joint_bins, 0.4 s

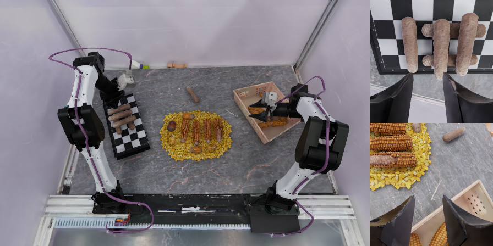R joints -15 101 68 -50 -72 -102, 362 -245 148, 28 91 -30, 93 -19 31, 37. L joints 8 121 116 -82 18 75, 410 346 146, 9 -30 -95, -92 -38 3, 36. Camera -153 0 959, 49 4 -87, 1 -100 -4

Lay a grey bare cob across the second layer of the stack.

128 128 128 128 128 128 116 128 136 120 149 121 130 108
